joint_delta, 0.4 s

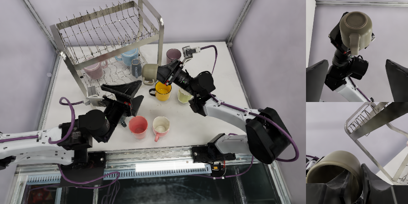R joints 33 72 33 63 -25 60, 258 -23 346, 46 80 38, 72 -9 -69, 14. L joints -83 49 42 6 -56 -91, 158 28 358, 90 -44 0, 0 1 100, 88. Camera -155 -4 857, 47 -3 -88, -6 -100 0

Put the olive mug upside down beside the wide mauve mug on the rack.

R500500500500500500486 L578520499533639488500
